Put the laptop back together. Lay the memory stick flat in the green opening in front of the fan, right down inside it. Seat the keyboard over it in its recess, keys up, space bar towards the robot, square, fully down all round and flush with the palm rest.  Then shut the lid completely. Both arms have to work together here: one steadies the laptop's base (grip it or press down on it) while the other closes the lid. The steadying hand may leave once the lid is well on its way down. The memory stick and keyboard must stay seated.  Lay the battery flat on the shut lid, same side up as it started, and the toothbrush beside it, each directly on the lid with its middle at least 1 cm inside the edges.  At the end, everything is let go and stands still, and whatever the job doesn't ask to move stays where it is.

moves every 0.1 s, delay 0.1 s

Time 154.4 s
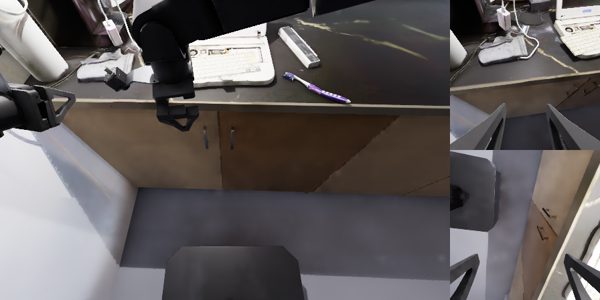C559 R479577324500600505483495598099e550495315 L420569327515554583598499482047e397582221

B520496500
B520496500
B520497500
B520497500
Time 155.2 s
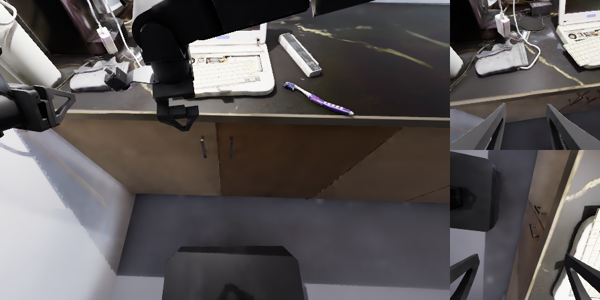C560 R477579321500600505484495599099e548498311 L418571325516554583598499481047e394585218

B521496500
B521496500
B521496500
B520496500
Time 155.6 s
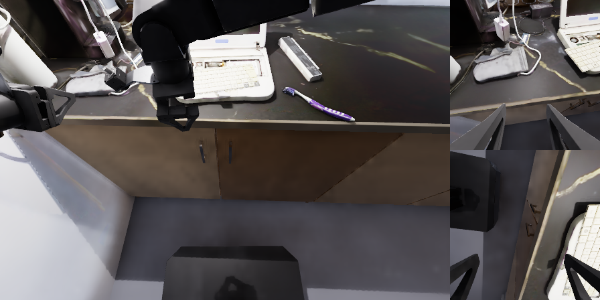C560 R478581322500600505482495598099e549500315 L419573325514554583599499484047e397587218

B520496500
B520496500
B520496500
B520496500
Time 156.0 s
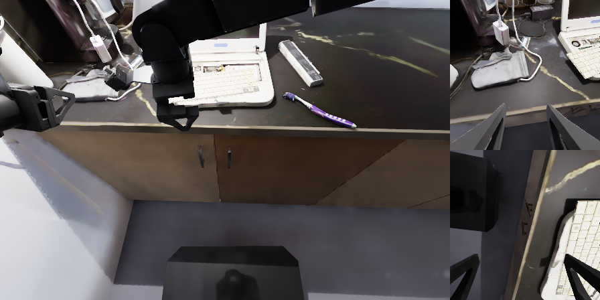C560 R479581323500600505483495598099e550500314 L420573326515554583598499482047e397587220

B520496500
B520496500
B520496500
B520496499
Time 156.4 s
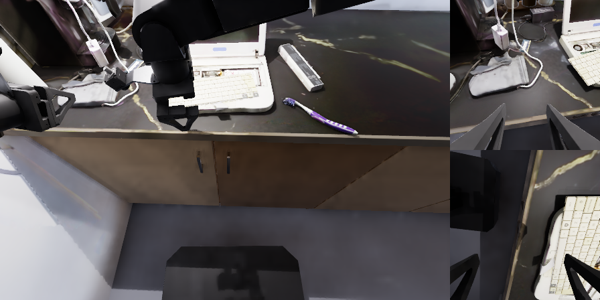C560 R477579324500600505484495599099e548498315 L418571328515554583598499482047e395585221

B520496500
B521497500
B521497500
B521497500
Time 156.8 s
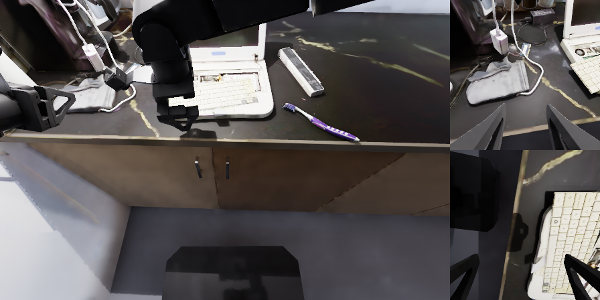C559 R480579323500600505485495599099e551498313 L421572327517554583598499481047e396585221

B520496500
B520496500
B520496500
B520496500
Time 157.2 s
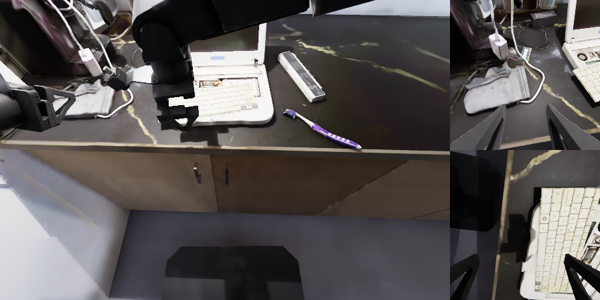C560 R477582324500600505483495598099e548501316 L417574327515554583599499483047e395588221

B520496500
B520496500
B520496500
B520496500
